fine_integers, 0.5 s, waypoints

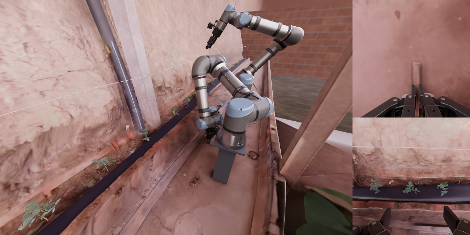R 371 -371 620, 47 -1 -88, -1 -100 1, 88. L 162 13 -92, -7 4 -100, 50 87 0, 9. Camera 6 959 690, 39 -77 -50, -89 -46 0
37067,-37056,61951,30365,-132,7632,8757,16247,1317,-9165,-7849,-29578,-337,886

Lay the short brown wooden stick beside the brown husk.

37068,-37056,61953,30365,-132,7632,8760,16600,1644,-3630,-7792,-29579,-358,10
